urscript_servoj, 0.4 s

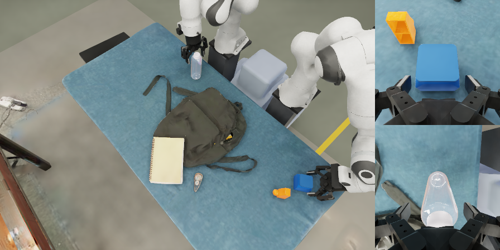R joints -1 -31 5 -175 25 144 36, 291 -208 141, 3 21 -98, -99 13 0, 85. L joints 19 35 41 -125 -65 112 115, 332 587 29, 36 -50 -79, -81 -59 0, 85. Camera 907 426 1093, -30 -35 -89, -75 66 0
servoj([-0.0127, -0.5328, 0.0795, -3.0562, 0.4313, 2.5208, 0.6242]) # right
rq_move(0) # right
servoj([0.3273, 0.6173, 0.7113, -2.1875, -1.1358, 1.9525, 2.0102]) # left
rq_move(0) # left

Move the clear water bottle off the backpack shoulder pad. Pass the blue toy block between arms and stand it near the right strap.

servoj([-0.0172, -0.5445, 0.0842, -3.0610, 0.4324, 2.5131, 0.6241]) # right
rq_move(120) # right
rq_move(120) # left
